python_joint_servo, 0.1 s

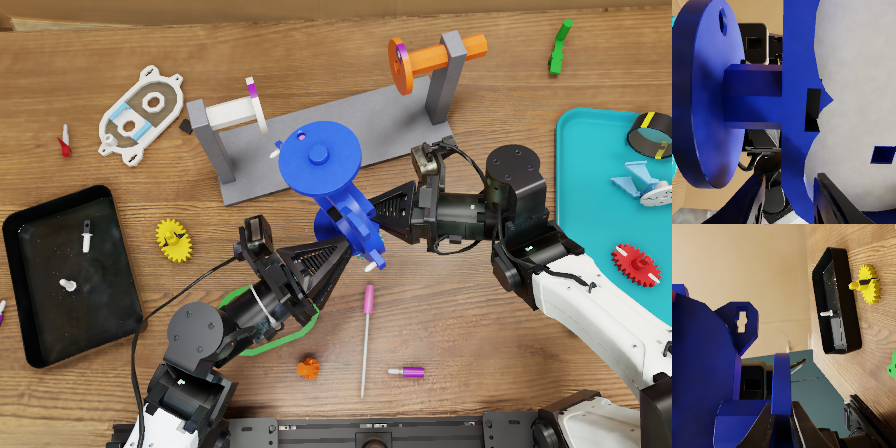R joints 20 81 39 23 -60 78, 280 14 234, 13 98 -16, -9 -15 -99, 8. L joints -26 40 11 32 28 -102, 218 50 268, 58 -81 7, 10 15 98, 25. Camera 30 42 908, 33 2 -94, -2 -100 -2
right.servo_j([0.354, 1.420, 0.680, 0.402, -1.052, 1.354])
right.gripper.move(0.008)
left.servo_j([-0.454, 0.703, 0.199, 0.564, 0.488, -1.783])
left.gripper.move(0.025)

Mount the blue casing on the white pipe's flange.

right.gripper.move(0.000)
left.servo_j([-0.463, 0.710, 0.205, 0.570, 0.456, -1.763])
